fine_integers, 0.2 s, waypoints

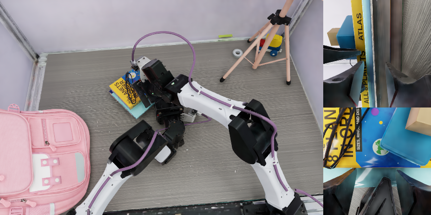R 449 70 83, 54 41 -73, 60 -80 0, 64. L 440 42 45, 99 10 -3, -3 3 -100, 32. Camera -30 49 897, 46 -2 -89, -8 -100 -2
44918,7045,8318,-25869,-8725,-10150,6357,44036,4221,4549,-12560,11686,-11004,3201

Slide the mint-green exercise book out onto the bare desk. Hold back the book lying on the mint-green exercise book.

44918,7045,8318,-25869,-8725,-10150,6240,44042,4134,5015,-12552,11562,-11103,3199
